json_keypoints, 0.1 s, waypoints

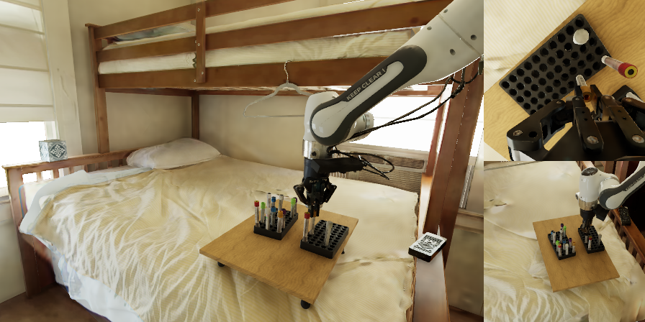R 558 -70 304, -3 1 -100, 47 88 -1, 16. Camera 194 599 617, 69 -69 -22, -70 -71 3
{"arm": {"points": [561.1, -71.4, 423.6, 549.3, -86.2, 303.7, 566.1, -54.6, 303.5]}}

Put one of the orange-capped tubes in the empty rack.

{"arm": {"points": [559.3, -71.9, 418.9, 553.8, -80.8, 299.0, 563.2, -63.1, 298.9]}}
